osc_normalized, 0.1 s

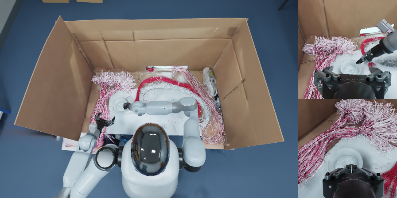R 439 239 76, 36 49 -79, 64 -75 -17, 4. L 305 319 229, 79 -22 -56, -28 -96 -1, 101. Camera -17 3 1393, 36 1 -93, 3 -100 0

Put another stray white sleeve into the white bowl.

[0.028, 0.071, -0.051, 0.000, 0.000, 0.000, 0.98, 0.000, 0.000, 0.000, 0.000, 0.000, 0.000, -1.00]
